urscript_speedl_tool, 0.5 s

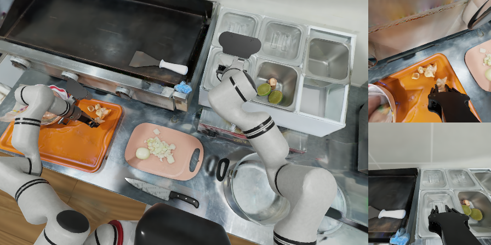R 160 571 413, 19 71 68, 96 0 -27, 28. L -401 837 323, 11 99 13, 76 0 -65, 29. Camera 901, 0 93 36, 100 0 0

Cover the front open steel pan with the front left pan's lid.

speedl(in_tool([-0.009, 0.002, 0.046, 0.03, 0.02, 0.00]), a=5) # right
rq_move(143) # right
speedl(in_tool([0.000, 0.000, 0.000, 0.00, 0.00, 0.00]), a=5) # left
rq_move(165) # left
